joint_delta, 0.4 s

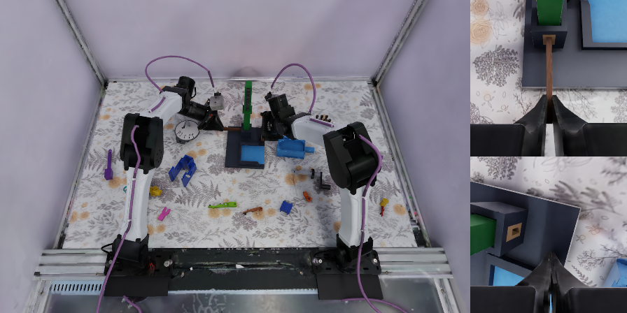R joints 24 119 78 -10 -5 21, 444 -80 34, 54 34 -77, 16 -94 -30, 0. L joints -12 141 114 -46 61 70, 474 69 54, -5 -88 -47, -100 6 0, 6. Camera -192 20 958, 51 0 -86, -1 -100 0

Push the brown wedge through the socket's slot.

R502518488483499499500 L490501498518488483494
